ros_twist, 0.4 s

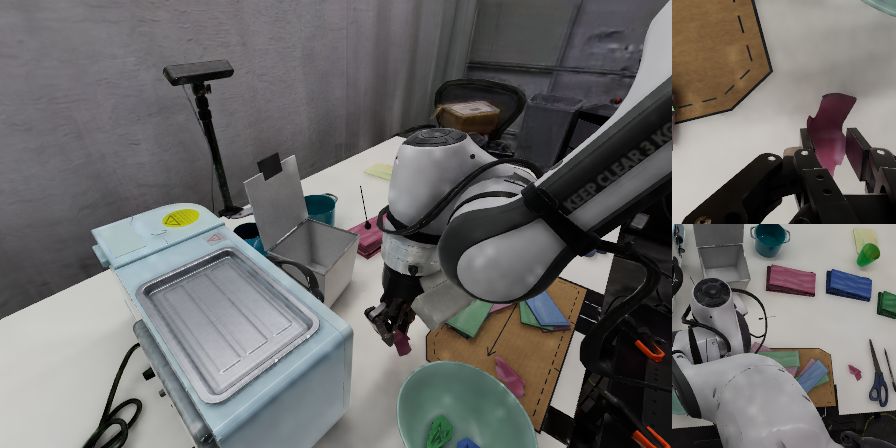R 512 237 57, 2 3 -100, 25 97 3, 30. Camera 347 580 523, 55 -63 -55, -76 -65 0

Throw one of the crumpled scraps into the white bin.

twist: {linear: {x: 0.218, y: -0.043, z: 0.177}, angular: {x: 0.06, y: -0.19, z: 0.01}}
gripper: {position: 0.000}
